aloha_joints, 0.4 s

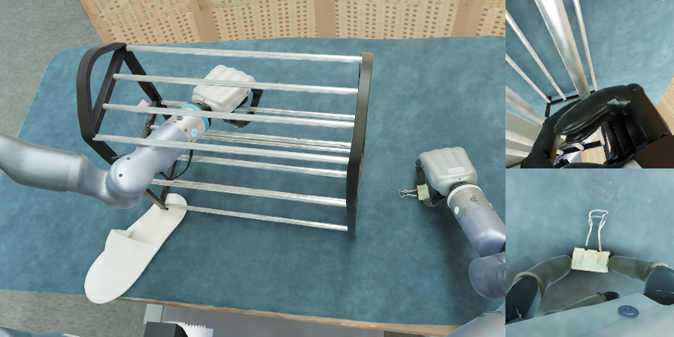R joints 35 -81 7 -60 -82 40 7, 456 -342 17, -4 19 -98, 97 24 0, 34, tips 8 102 116, 0 133 140, -12 84 85, -29 82 72, -45 83 62. L joints -74 -86 -28 -95 12 55 59, 512 1 196, 12 -47 -88, 94 -22 25, 0, tips -7 95 104, 10 105 139, 21 81 96, 34 87 76, 51 86 67. Camera 2 -197 893, 47 22 -85, 16 -97 -17
[-1.297, -1.506, -0.494, -1.658, 0.207, 0.959, 1.029, 0.00, -0.007, 0.095, 0.104, 0.010, 0.105, 0.139, 0.021, 0.081, 0.096, 0.034, 0.087, 0.076, 0.051, 0.086, 0.067, 0.613, -1.407, 0.123, -1.045, -1.423, 0.698, 0.119, 0.34, 0.008, 0.102, 0.116, 0.000, 0.133, 0.140, -0.012, 0.084, 0.085, -0.029, 0.082, 0.072, -0.045, 0.083, 0.062]

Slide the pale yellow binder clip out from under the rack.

[-1.321, -1.499, -0.497, -1.580, 0.145, 0.855, 1.028, 0.00, -0.007, 0.095, 0.105, 0.010, 0.106, 0.139, 0.021, 0.081, 0.096, 0.034, 0.087, 0.076, 0.051, 0.086, 0.067, 0.602, -1.420, 0.104, -1.009, -1.462, 0.718, 0.163, 0.00, 0.008, 0.102, 0.117, 0.000, 0.133, 0.140, -0.012, 0.084, 0.085, -0.029, 0.082, 0.072, -0.045, 0.083, 0.062]
